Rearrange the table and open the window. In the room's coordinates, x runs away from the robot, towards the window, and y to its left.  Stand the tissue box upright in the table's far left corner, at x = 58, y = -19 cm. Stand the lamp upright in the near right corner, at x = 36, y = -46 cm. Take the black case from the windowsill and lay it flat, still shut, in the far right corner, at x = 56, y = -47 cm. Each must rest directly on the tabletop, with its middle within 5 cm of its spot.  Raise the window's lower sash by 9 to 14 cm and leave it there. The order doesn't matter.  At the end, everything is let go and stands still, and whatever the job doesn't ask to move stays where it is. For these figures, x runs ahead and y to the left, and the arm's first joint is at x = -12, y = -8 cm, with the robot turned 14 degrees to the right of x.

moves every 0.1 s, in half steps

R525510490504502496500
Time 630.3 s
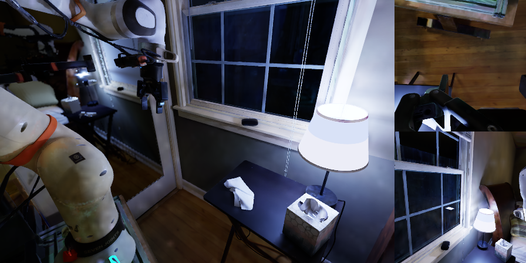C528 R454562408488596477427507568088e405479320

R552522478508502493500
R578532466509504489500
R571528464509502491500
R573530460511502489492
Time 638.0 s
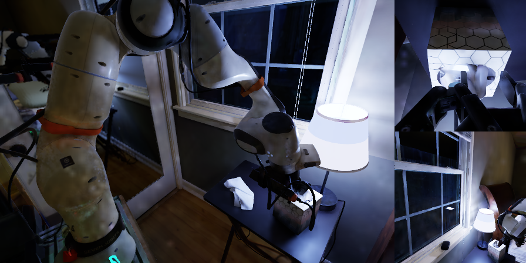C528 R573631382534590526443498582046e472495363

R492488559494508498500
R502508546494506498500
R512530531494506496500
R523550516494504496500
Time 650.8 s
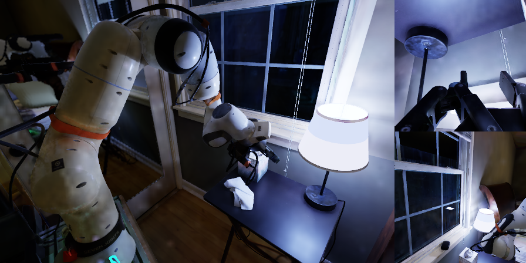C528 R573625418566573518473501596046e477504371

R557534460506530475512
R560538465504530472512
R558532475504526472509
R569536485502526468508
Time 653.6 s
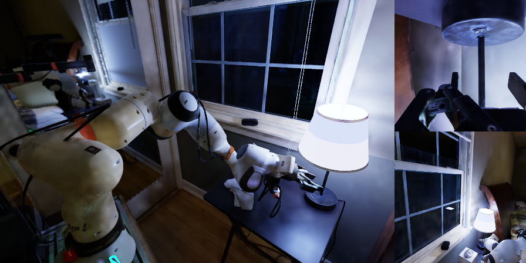C528 R613646402589545492509500600066e472562401

R502498522
R499498512e490510505
Re492508505
hold
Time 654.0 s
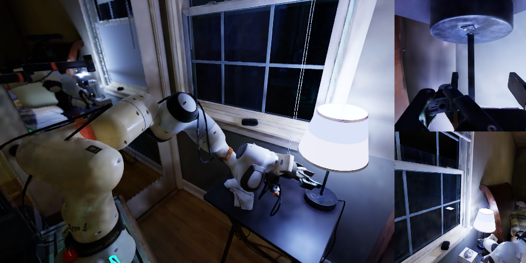C528 R613645405590544494507499600066e471564402

R495504492
R495502492
R496500494
R496498496
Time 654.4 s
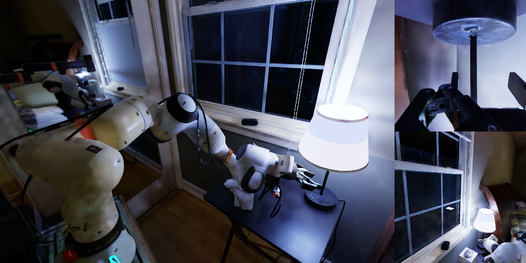C528 R613646404590544494507500600066e471564402

R496498500
R496498500
R498496502
hold
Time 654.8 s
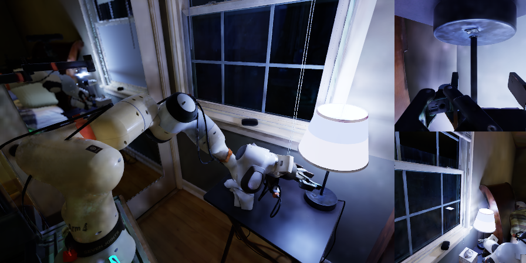C528 R613646404590544493507500600066e471564402

hold
hold
hold
hold
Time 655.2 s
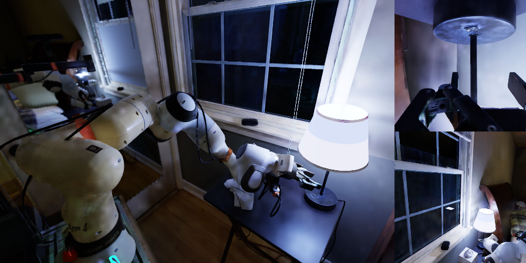C528 R613646404589544493507500600066e471564402

hold
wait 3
R515504493
R531504484
R533504483
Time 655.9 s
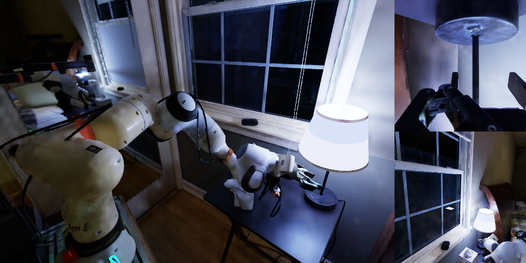C528 R614646403589545493508501600066e471563402

R541502485
R543502491
R536502499502500498460
R526502504500498498460
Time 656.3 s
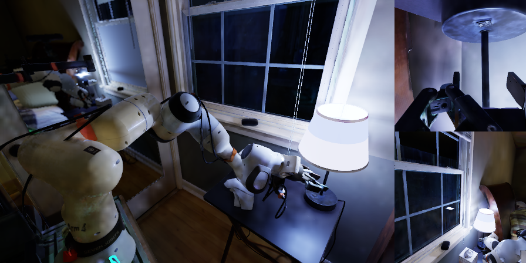C528 R617645400589546492509500600058e474563400

R521504506500498496460
R517506507500498496460
R514506505500498496460
R514506503500498496466
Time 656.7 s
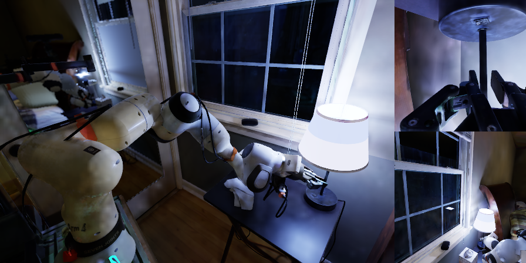C528 R618645401589546492509500600020e474564400

R514506501500498496475
R512506499500498496485
R508504497500500496490
R504504498500500498490
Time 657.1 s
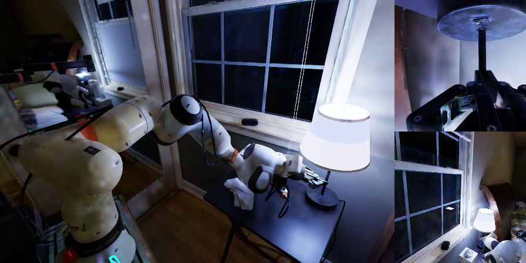C528 R620646401589545493508501600010e475566399

R500504498500500498490
R498504498
R498504498
R496504498
R496504498
R496482498
R496460498
R496460498
R496460498
R496460498
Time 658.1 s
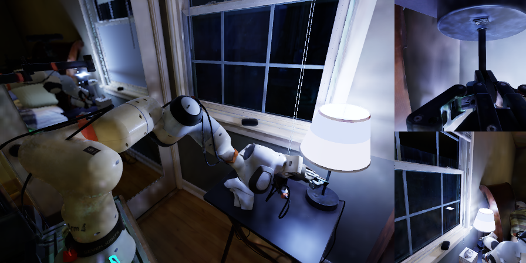C528 R620646401589544493508501600010e475566399

R496460498
R496462500
R498462504
R503464508
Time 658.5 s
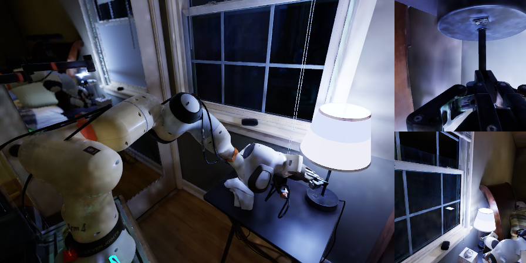C528 R619644400589545492508502600010e475563399

R505466510
R505476508
R504488504
hold
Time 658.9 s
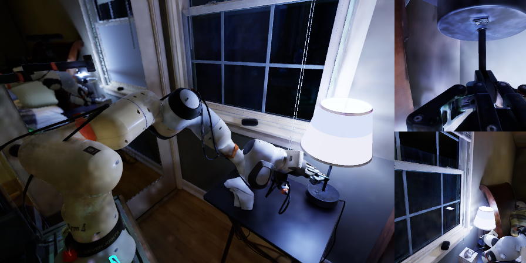C528 R619640401589545493508501600010e475560400

R502504500
R502506500
R502504502
R504502502
R504502502
R504502502
R504502502
R504502502
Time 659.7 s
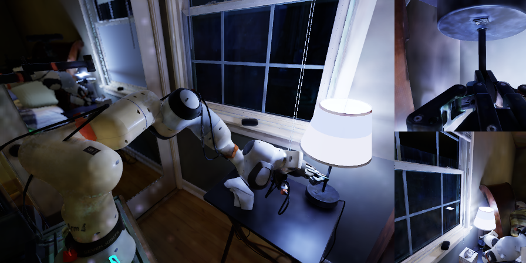C528 R619641401589545493508501600010e475560400

R504500502
R504500502
R504498502
R504498500
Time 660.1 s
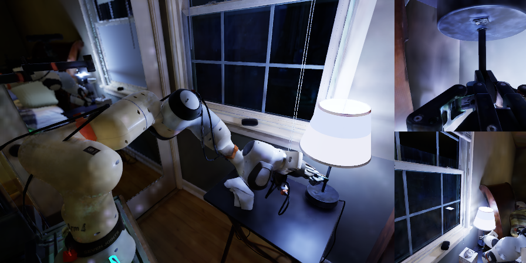C528 R619641401589544493507501600010e475561399

R504498500
hold
hold
hold
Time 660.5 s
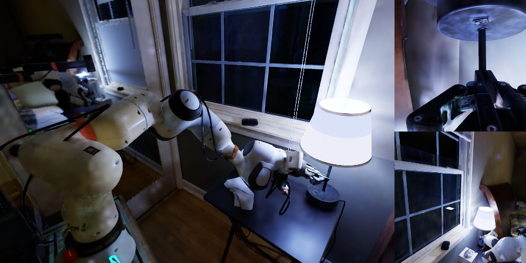C528 R620641401590544493507501600010e475561399

hold
hold
hold
hold
R478498478500508500490
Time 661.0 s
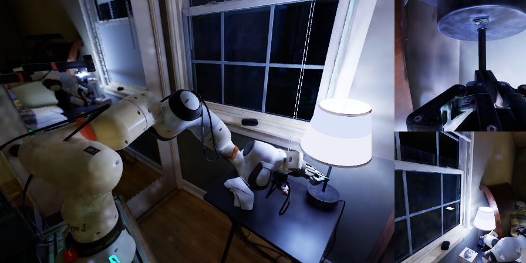C528 R620641401590544493508501600010e475562399

R457498457500516500490
R435498439500522500490
R418500430498524502490
R408500427498526504490
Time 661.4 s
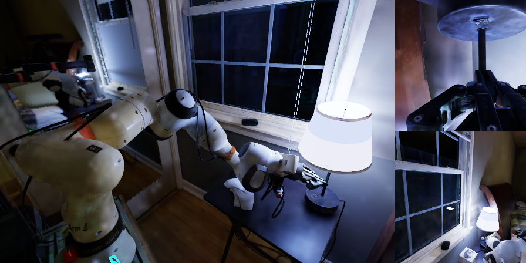C528 R614641394589543486516499599010e470562403

R408498423498528504490
R408494419498528504490
R408492419496528504490
R409492417496528504490e397520540
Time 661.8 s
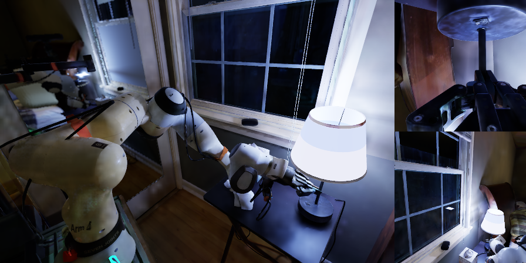C528 R603641384586544475528499596010e459563408

R409492417496528502490
R409488413496530500490
R409486411496530500490
R411482411496528498490
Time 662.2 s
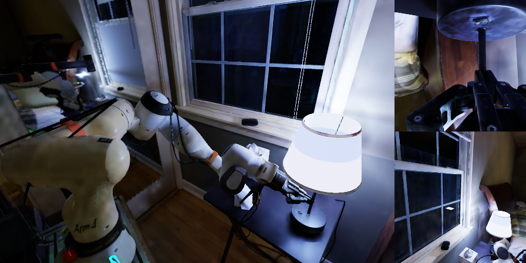C528 R591643375581546464541499591010e446568412

R419480416496524498490
R428478419496522498490
R447478436496516498490
R455480441496512500490
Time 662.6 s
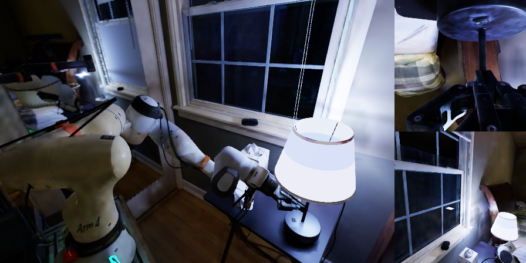C528 R583643367579545458548499588010e437571413

R460484449496508500490e488472507
R460490449496506500490
R463492459
R467500466
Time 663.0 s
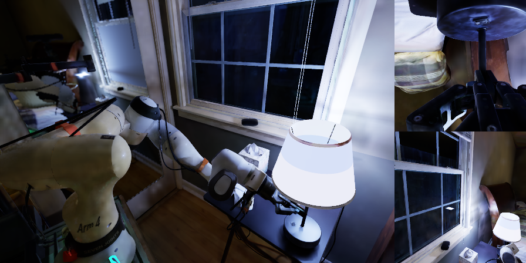C528 R580643363579543456549499587010e436572413

R472502474
R476502478
R480504479
R482506479
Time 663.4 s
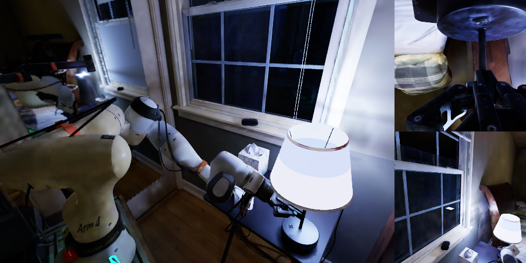C528 R579645363578543456549499587010e436572413

R484506479
R486502479e506482504
R488502479
R488502479
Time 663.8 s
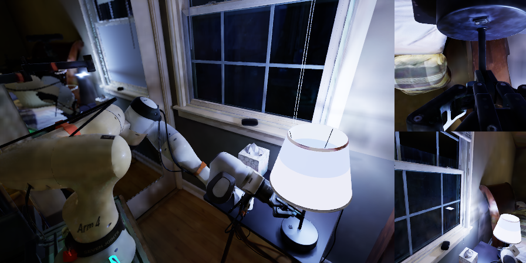C528 R579645363579543456549500587010e436572413

R486500477
R486500477500504504490
R486500477500504504490
R486500479500504504490e506482504
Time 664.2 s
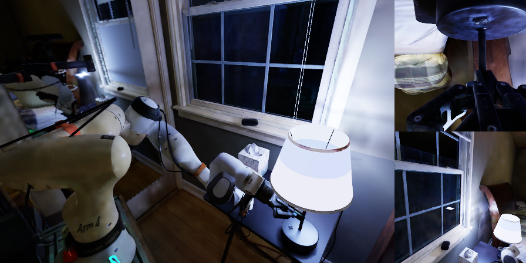C528 R579646362579543455549500587010e436572413

R487500483e504484502
R489500491
R492500499
R494500502
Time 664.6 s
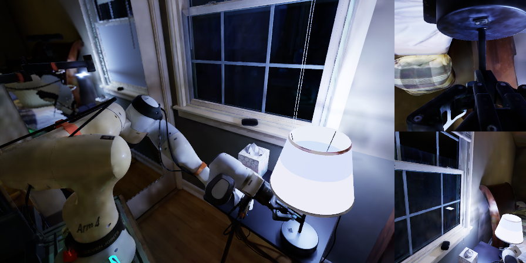C528 R577645360578544454551500586010e437570414

R496500504
hold
hold
hold
